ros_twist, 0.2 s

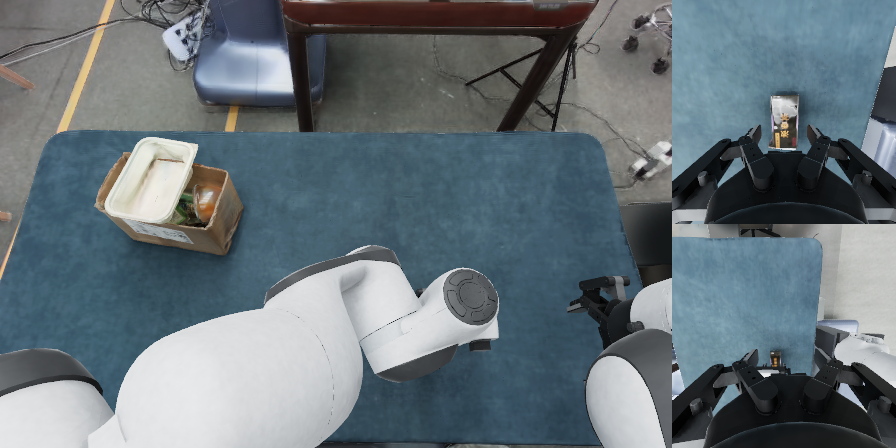R 313 -358 321, 1 -1 -100, -100 -3 -1, 85. L 357 -192 70, 0 0 -100, -100 -3 0, 72. Camera 248 -31 867, 39 0 -92, 2 -100 0

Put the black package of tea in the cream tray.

right_twist: {linear: {x: 0.000, y: 0.000, z: 0.000}, angular: {x: 0.00, y: 0.00, z: 0.00}}
right_gripper: {position: 0.085}
left_twist: {linear: {x: -0.005, y: 0.008, z: -0.048}, angular: {x: 0.02, y: 0.00, z: 0.07}}
left_gripper: {position: 0.072}
